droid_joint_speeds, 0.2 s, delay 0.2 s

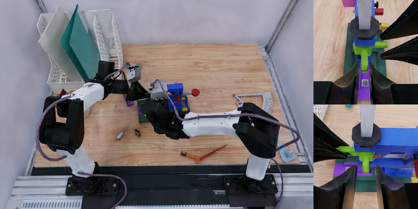R joints 66 104 65 8 55 24, 306 53 145, 95 10 -30, 12 -99 3, 27. L joints -10 95 58 -8 68 43, 339 95 146, 9 -96 -27, -99 -10 1, 10. Camera -200 51 920, 53 0 -85, -1 -100 -1

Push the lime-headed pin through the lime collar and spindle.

[-0.01, 0.00, -0.01, 0.01, -0.01, -0.01, 0.67, 0.00, 0.00, 0.00, 0.00, 0.00, 0.00, 1.00]
